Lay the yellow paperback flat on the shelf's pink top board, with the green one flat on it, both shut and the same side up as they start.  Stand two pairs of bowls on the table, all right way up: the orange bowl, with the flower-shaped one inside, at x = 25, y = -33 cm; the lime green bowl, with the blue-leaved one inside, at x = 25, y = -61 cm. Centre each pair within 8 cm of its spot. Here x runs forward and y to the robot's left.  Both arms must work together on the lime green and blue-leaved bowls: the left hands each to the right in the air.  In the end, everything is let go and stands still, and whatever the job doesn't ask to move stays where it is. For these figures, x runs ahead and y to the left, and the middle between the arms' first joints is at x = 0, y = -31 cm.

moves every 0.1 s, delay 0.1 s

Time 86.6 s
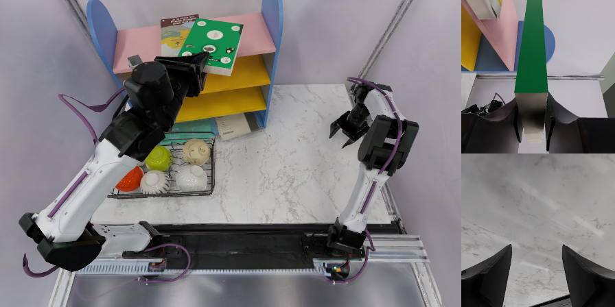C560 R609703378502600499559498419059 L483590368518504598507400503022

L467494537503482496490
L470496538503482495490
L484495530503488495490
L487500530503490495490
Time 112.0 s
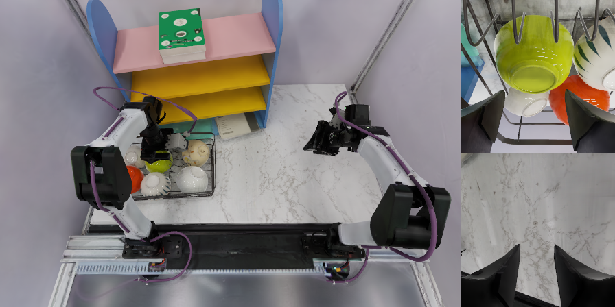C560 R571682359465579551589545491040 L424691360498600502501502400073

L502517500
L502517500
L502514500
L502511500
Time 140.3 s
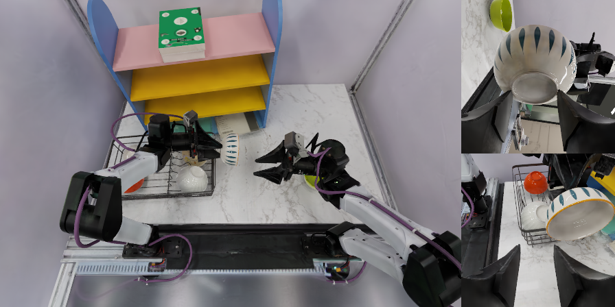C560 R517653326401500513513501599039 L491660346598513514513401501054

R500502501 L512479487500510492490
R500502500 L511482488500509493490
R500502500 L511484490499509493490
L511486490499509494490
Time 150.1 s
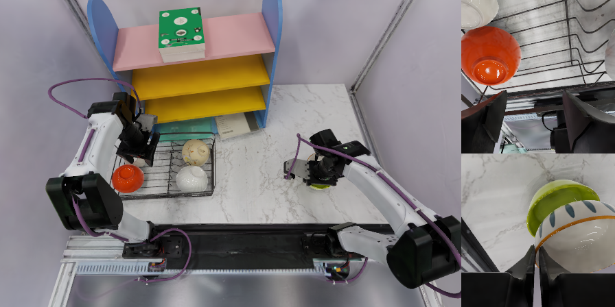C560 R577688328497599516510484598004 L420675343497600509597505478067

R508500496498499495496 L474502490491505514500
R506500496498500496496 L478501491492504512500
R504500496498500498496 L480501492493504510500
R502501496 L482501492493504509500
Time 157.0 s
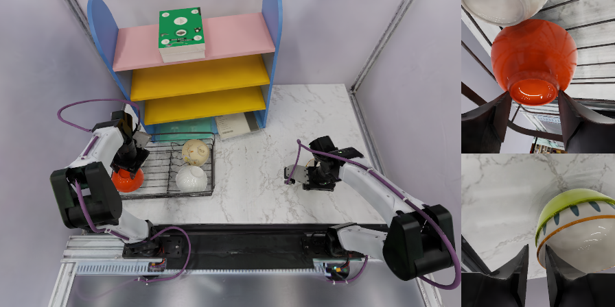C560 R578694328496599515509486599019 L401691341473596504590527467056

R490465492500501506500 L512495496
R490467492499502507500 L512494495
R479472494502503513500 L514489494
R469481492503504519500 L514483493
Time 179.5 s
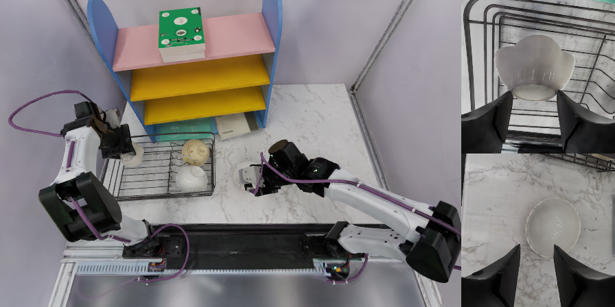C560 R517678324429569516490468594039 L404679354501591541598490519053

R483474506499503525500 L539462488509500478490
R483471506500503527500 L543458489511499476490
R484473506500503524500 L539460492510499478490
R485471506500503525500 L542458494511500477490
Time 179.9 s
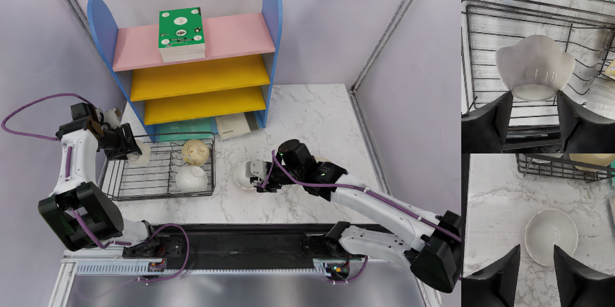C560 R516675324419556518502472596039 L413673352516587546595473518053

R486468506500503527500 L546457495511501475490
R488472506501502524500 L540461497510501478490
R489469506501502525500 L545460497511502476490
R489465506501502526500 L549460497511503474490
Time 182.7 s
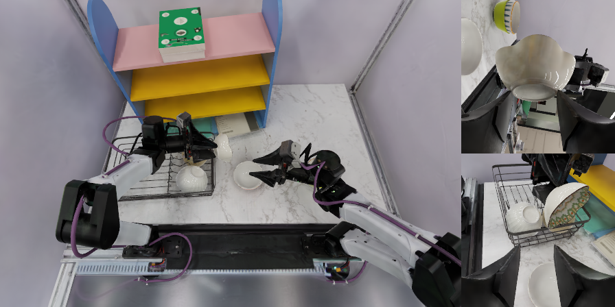C560 R515655327404499526526492596039 L488661345598514517513401506052

L513473491506511490490
L514476490506511491490
L513480490505511492490
L510481491505510493490
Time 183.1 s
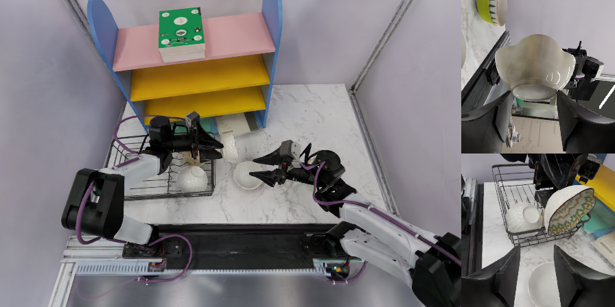C560 R515655327404499526526492596039 L493659344599508510507400505052

L508482492505509493490
L508483492504508494490
L508483492504508494490
L507483491504507495490
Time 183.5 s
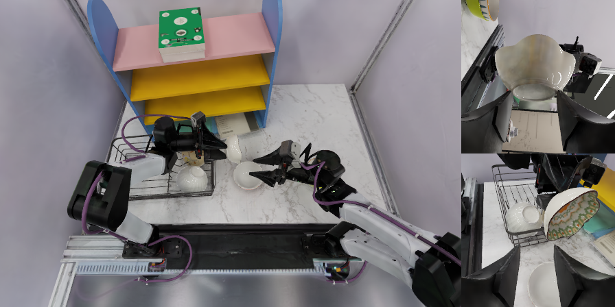C560 R515655327404499526526492596039 L496658343600504506504400506052

L504484493505506496490
L501485494505505497490
L499486495505504497490
L499487496505504498490
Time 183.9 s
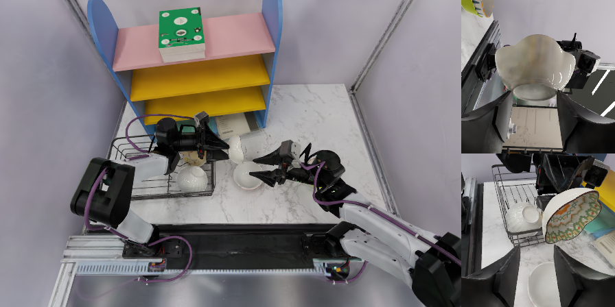C560 R515655327404499526526492596039 L497657343600502503502400506052

L499487496504503498490
L499488496504503498490
L499488497504503498490
L499489498504502499490
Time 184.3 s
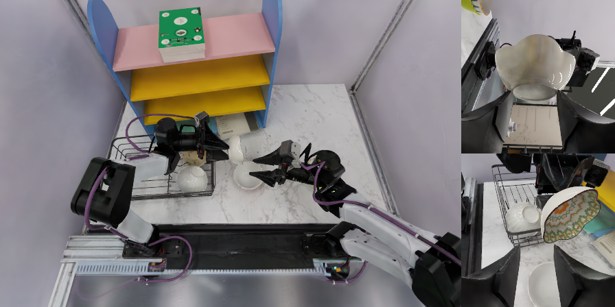C560 R515655327404499526526492596039 L497657342600501502501400505052

L499490499504501499490
L500491501503500499490
L500492501
L500494501
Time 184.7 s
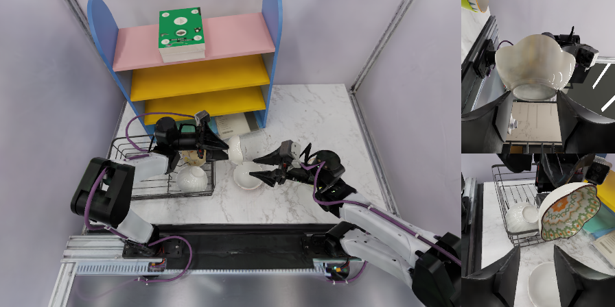C560 R515655327404499526526492596039 L497656342600501500501400504052

L499496501
hold
hold
hold
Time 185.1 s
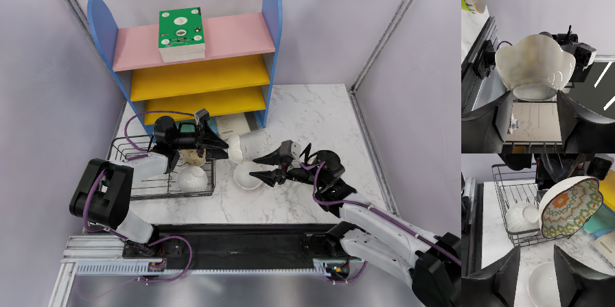C560 R515655327404499526526492596039 L497654341600500500500400502052

hold
R494498504501495501500
R487497508503489502500
R488494507504490502500
R484485507506489504500
R484472503510490506500
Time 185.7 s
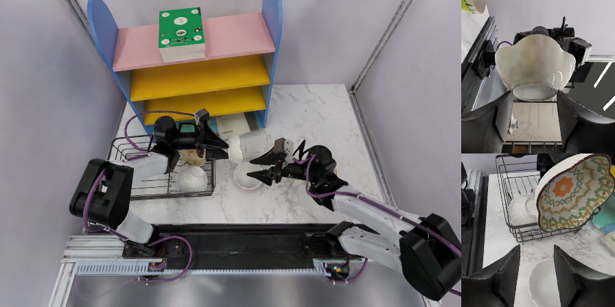C560 R512662329402504520520498598039 L497654341600500500500400502052

R483466505512490508500
R486473504510493506500
R488478502508495505500
R489479500507497505500
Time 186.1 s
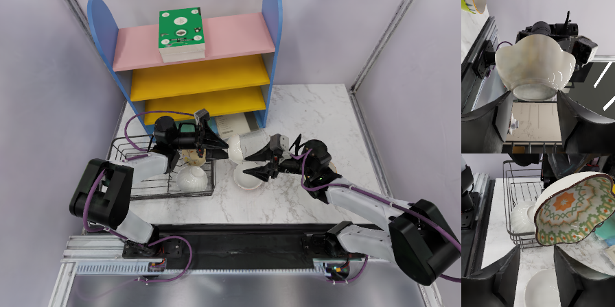C560 R509659331401500514514494599039 L497654341600500500500400502052

R487479501507498505500
R485480501506498504500
R485480502506499504500
R488480503506500504500
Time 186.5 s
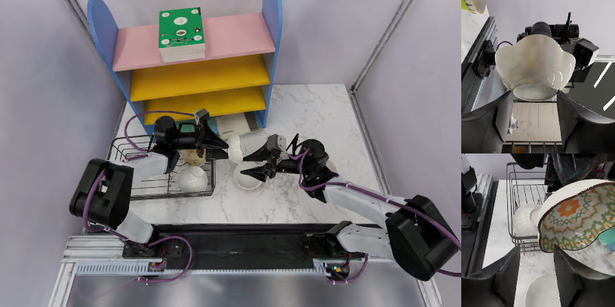C560 R506658330401499510510493599039 L497654341600500500500400502052

R492481504506501504500
R494482505505501504500
R495482505505501504500
R495482505505501504500
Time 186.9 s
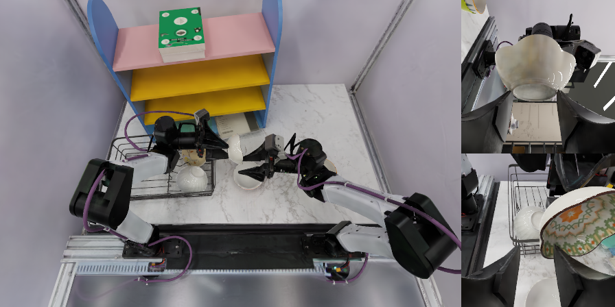C560 R505658330401499510510493599039 L497654341600500500500400502052

R495482504505501504500
R496484504505501503500
R497490502503501502500
R499496501
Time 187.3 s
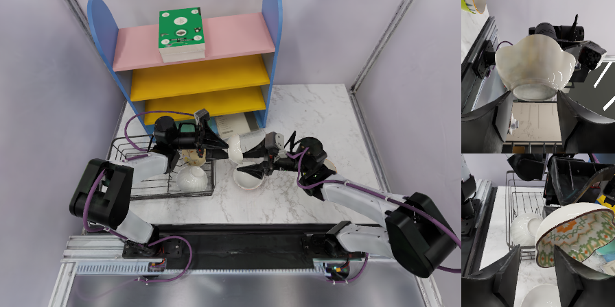C560 R504654331401496511511489599039 L497654341600500500500400502052

hold
hold
hold
R500500499500500500467
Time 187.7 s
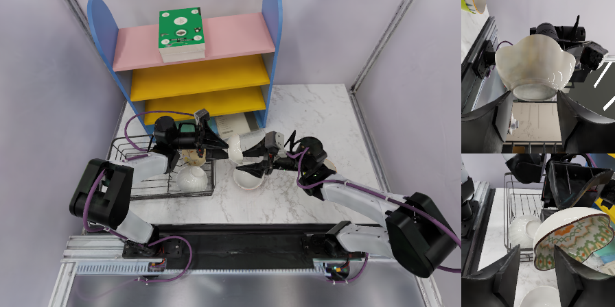C560 R504653331401496511512489599039 L497654341600500500500400502052

R500500499500500500467
R500500499500500500476
hold
hold
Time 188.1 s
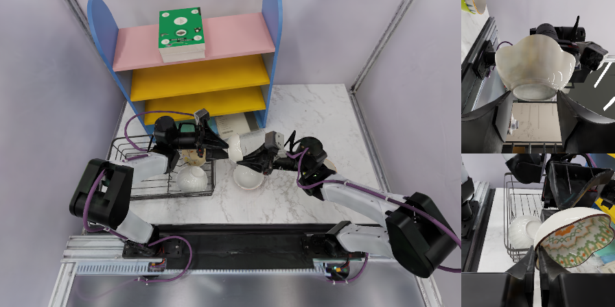C560 R504653331401496511512489599004 L497654342600500500500400502052

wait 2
R501501499500500500496 L500501500500500500514
R501501500 L500500500500500500514
R501501500 L500501500500500500513
R500501499 L501501500
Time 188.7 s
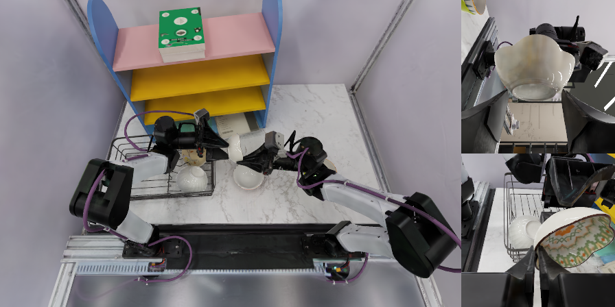C560 R504653331401496511512489599004 L497654342600500500500400501065

R500501499
R501500499
R501500500
R513502502501500498497 L486499500499500503500
R525504505501501496497 L471498500499500506500
R528512503505502489497 L461492499499500513500
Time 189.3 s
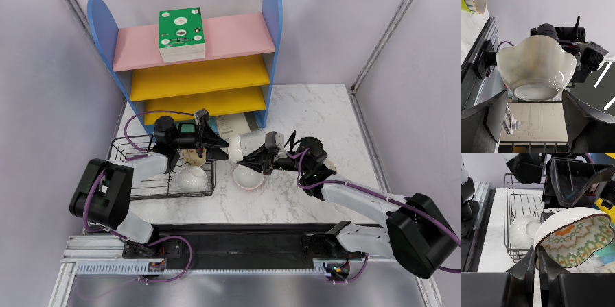C560 R506653332401496512512488598004 L495655343600502501502400503066

R525521501507503482496 L458484495501502518500
R515531495508500476497 L460483488500505523500
R510535495508499472497 L456488481495506528500
R507533498509498471497 L447488478493505533500
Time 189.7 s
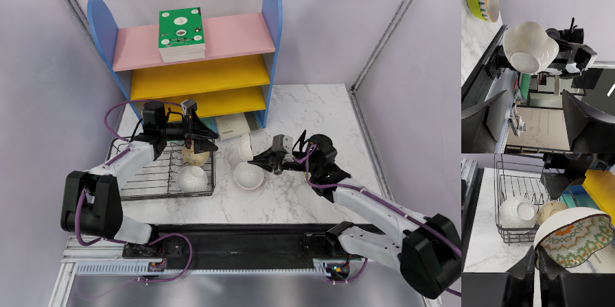C560 R513657332402511516514477596004 L488649347599512504512401497066

R506532498510498470497 L437484477493504537500
R507531497511497470497 L443487473492504533500
R508530497510496470497 L450489467491506529500
R509528498510496469497 L459491462490508524500
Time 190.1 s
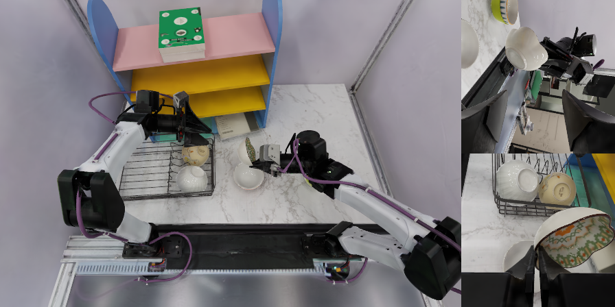C560 R513663332407532517506466594004 L481647351596525508526403496066

R509527500509496469497 L469494460490508518500
R510525500509495469497 L479497462490508512500
R512523501508495469497 L489501467490507506500
R513522502508495470497 L496504476491505502500
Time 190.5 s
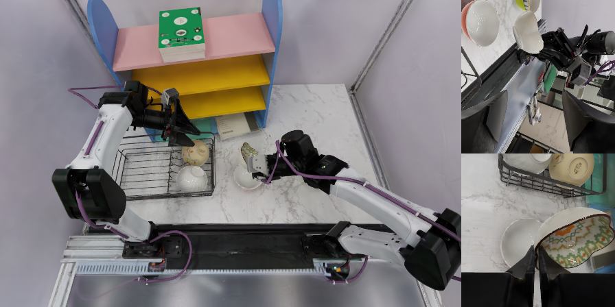C560 R515670331418555518491457590004 L473644346591541505542409497066

R514520502508495470497 L498502485493504500500
R514519502508495470497 L499500490495502499500
R513519503507495470497 L499499492496502499500
R512519504507494470497 L500498494497501499500
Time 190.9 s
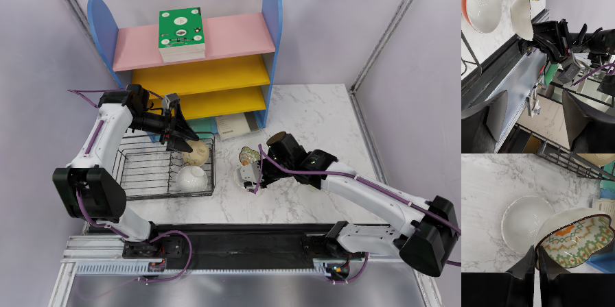C560 R517676331438576520472455585004 L472646343590544500544410499066

R511520504507494470497 L500498496
R510521504506493471497 L500498498
R508520504505493473497
R506516504504495478497 L500498501
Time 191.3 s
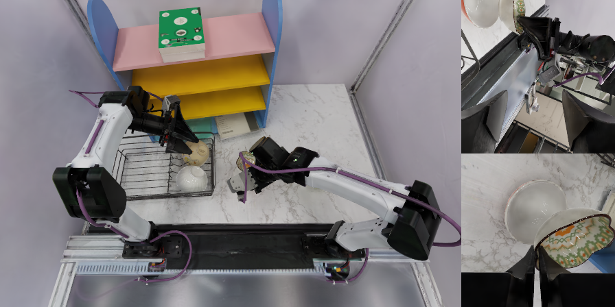C560 R518683331459589521454460579004 L471646341590544499544410501066

R505513504503496482497 L501498501
R503509503502496486497 L501498501
R502508503502497488497
R501508502501497488497
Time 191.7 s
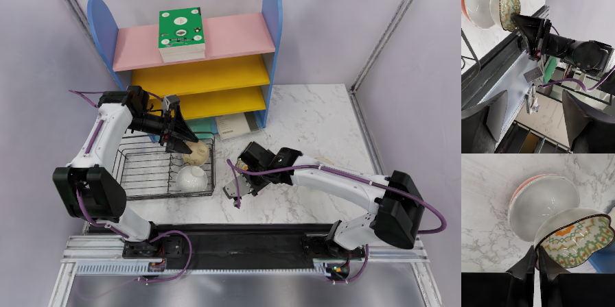C560 R519686332471593522445464576004 L471645341590544499544410501066

R500509501501497488497
R500509501500497488497
R501507501500498491497
R503504500499499493497
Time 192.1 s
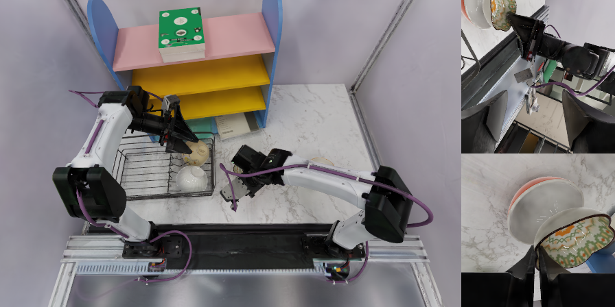C560 R518689333478595523440468573004 L471645341590543499543410501066

R504501500499499495497
R503500499499499496497
R503500499499499497497
R502501499498500497497
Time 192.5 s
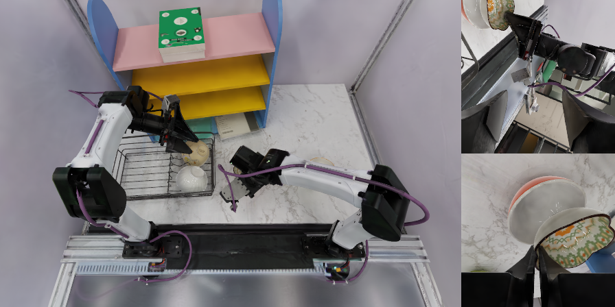C560 R518689333479595524439469573004 L472645341590543499543410501066

R502501499498500497497
hold
R502501499
R502501499
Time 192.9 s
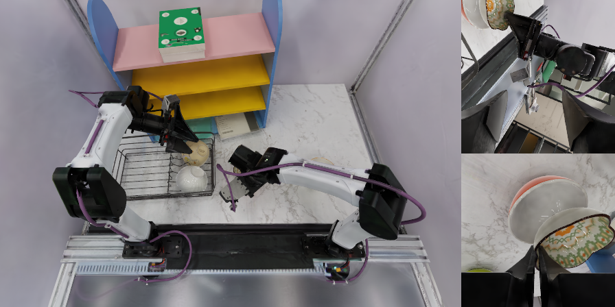C560 R518689333481596522439471573004 L472645341590543499543410501066

hold
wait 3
R500511501
R500519501499500500497
R500522501
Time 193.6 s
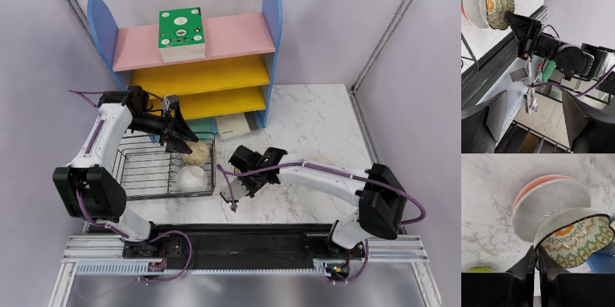C560 R519690333482596522438472573004 L472645341590543499543410501066

R502526500
R502525500
R501523501499500501497
R500520501
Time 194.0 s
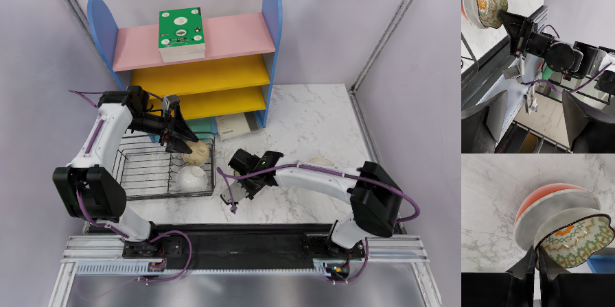C560 R519696332483596521438473573004 L472645341590543499543410501066

R500517501
R500516499
R501516499
R502517498
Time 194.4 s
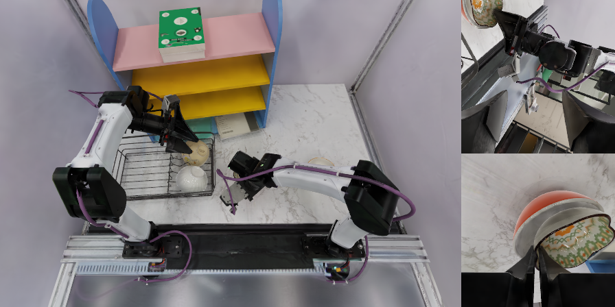C560 R518699333483596521438473573004 L472645341590543499543410501066

R503517498
R502514498
R502511499
R501509499
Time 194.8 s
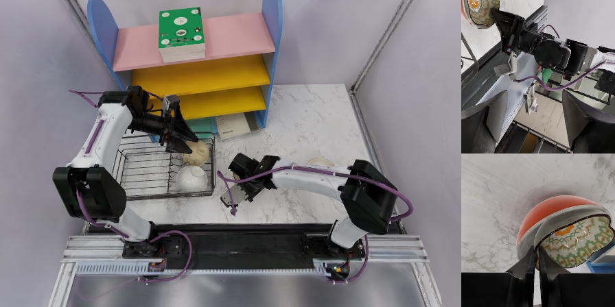C560 R518701333483596521437473573004 L472645341590543499543410501066

R501508499
R502508499
R502508499
R502507498
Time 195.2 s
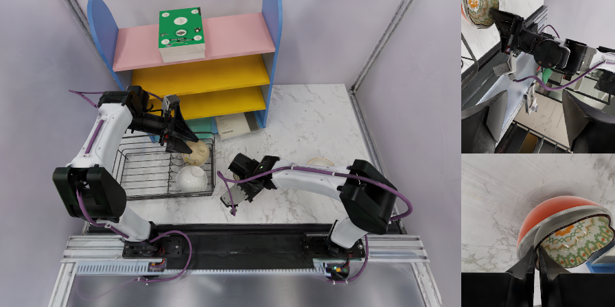C560 R518702333483596521438473573004 L472645341590543499543410501066

R501504499
R500502499
hold
hold
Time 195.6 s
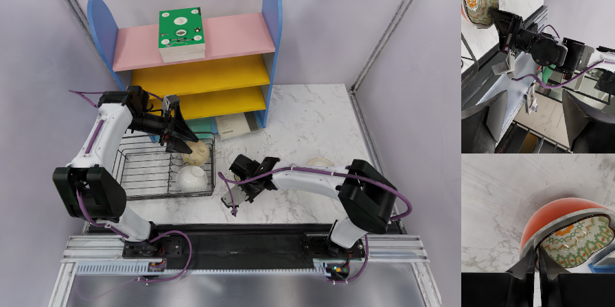C560 R519703333482596521438473573004 L472645341590543499543410501066

hold
hold
R499500501499500500514
R498500502499500500512
R498490502499500500510
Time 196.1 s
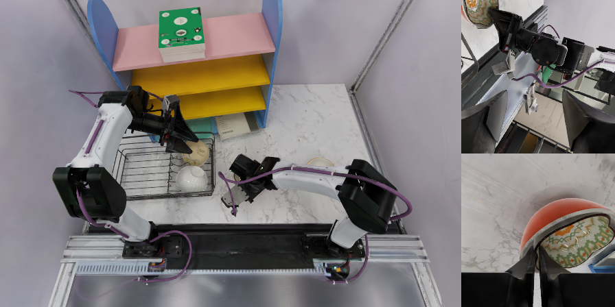C560 R519703333482596521438472573015 L472645341590543499543410501066

R498481501
R499470499
R500463498
R508449492500500500535
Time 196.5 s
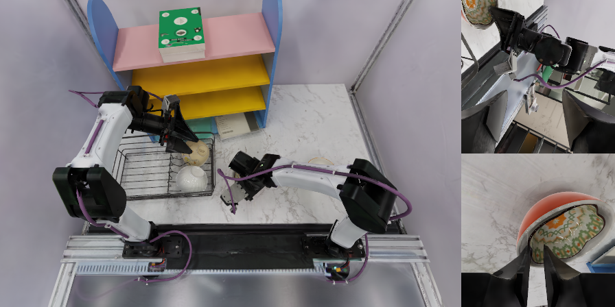C560 R518700334482596520438473574015 L472645341590543499543410501066

R516437486500500501535
R520426483500500500526
R522424483
R518448485497500497500
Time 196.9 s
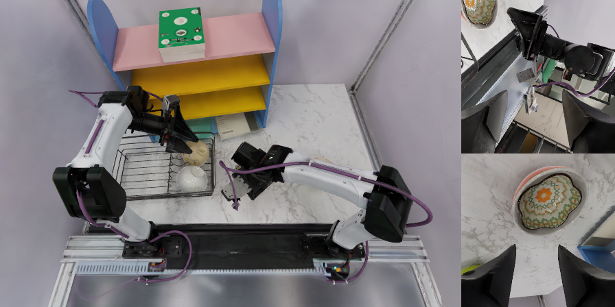C560 R520680333478595523439468573049 L472645341590543499543410501066

R517474487496501495500
R517493487495501494500
R512497489496501496500
R508495492498500498500
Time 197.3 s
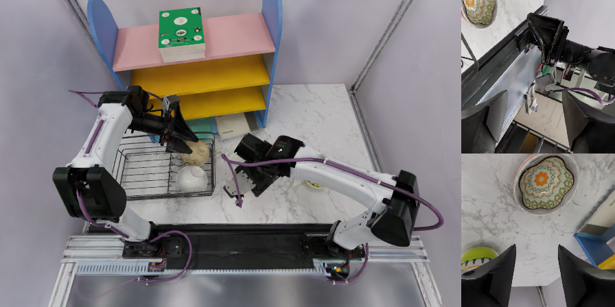C560 R522674331480596522438471573049 L472645341590543499543410501066

R505495494
R504494495
R502494497
R500494498
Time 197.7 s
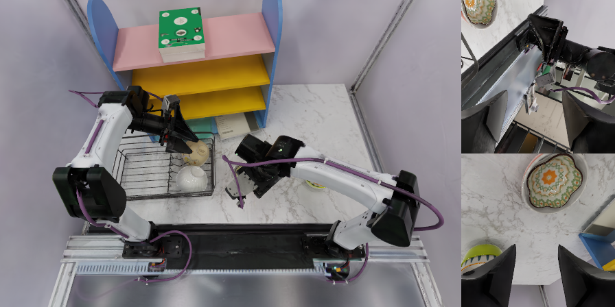C560 R524675330483597520438474574049 L472645341590543499543410501066

R499495499
R498497500
hold
hold
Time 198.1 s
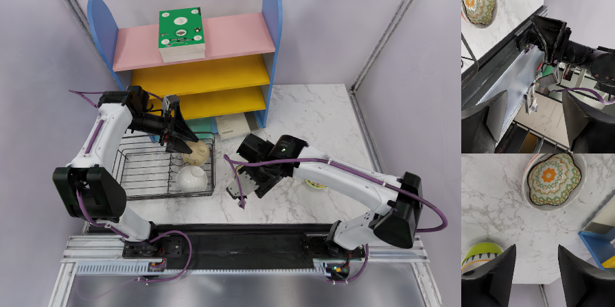C560 R524673330482596520438473574049 L472645341590543499543410501066

hold
R499502500
R499502500
R499502500
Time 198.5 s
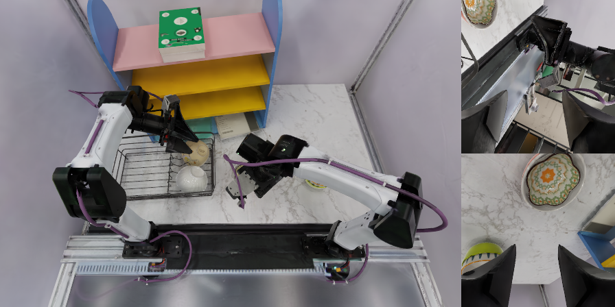C560 R524673329482596520438473574049 L472645341590543499543410501066

hold
hold
hold
hold
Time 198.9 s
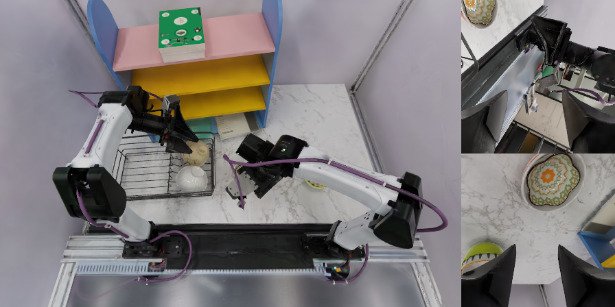C560 R524673329482596520438473574049 L472645341590543499543410501066

hold
hold
hold
hold
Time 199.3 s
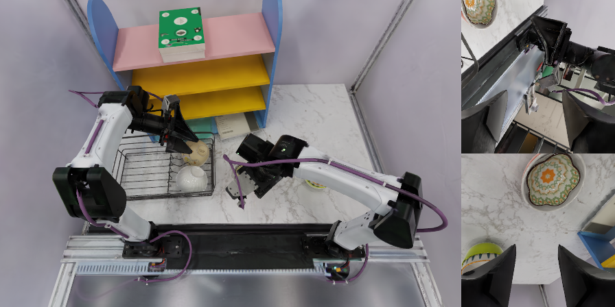C560 R524673329482596520438473574049 L472645341590543499543410501066

hold
hold
hold
R501502500
done
